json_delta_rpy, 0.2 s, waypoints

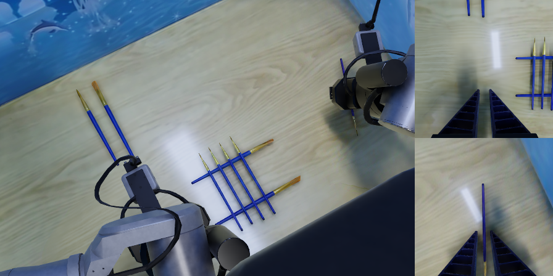R 330 -387 13, 39 -16 -91, -38 -92 -1, 23. L 269 41 76, 34 -1 -94, 0 -100 1, 18. Camera 149 30 874, 26 -14 -95, -48 -88 0

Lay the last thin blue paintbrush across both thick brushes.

{"right": {"position": {"x": 1.3, "y": -0.4, "z": -4.3}, "rotation": {"roll": -0.1, "pitch": -0.1, "yaw": 0.6}, "grip": 0.21}, "left": {"position": {"x": 0.2, "y": 0.2, "z": 0.2}, "rotation": {"roll": -0.9, "pitch": 0.0, "yaw": 0.1}, "grip": 0.18}}
